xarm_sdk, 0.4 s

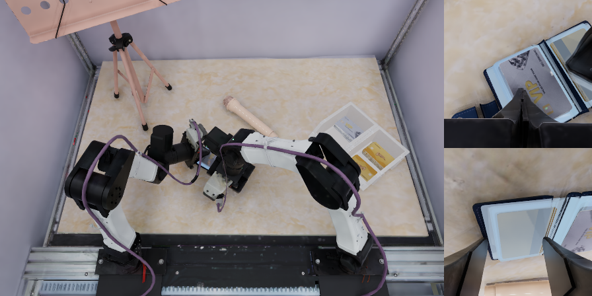R 289 10 19, 9 13 -99, 51 84 16, 64. L 346 101 33, 48 -78 -41, -85 -52 0, 0. Camera -158 15 962, 48 3 -87, 1 -100 -3
right.set_servo_cartesian([288.9, 9.5, 19.2, 171.0, 0.5, 148.5])
right.set_gripper_position(597)
left.set_servo_cartesian([345.5, 100.9, 32.7, -179.4, -65.9, -59.2])
left.set_gripper_position(0)

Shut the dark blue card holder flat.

right.set_servo_cartesian([292.4, 15.4, 30.5, 169.6, 0.6, 149.0])
right.set_gripper_position(584)
left.set_servo_cartesian([342.6, 104.8, 28.3, -181.4, -64.5, -56.6])
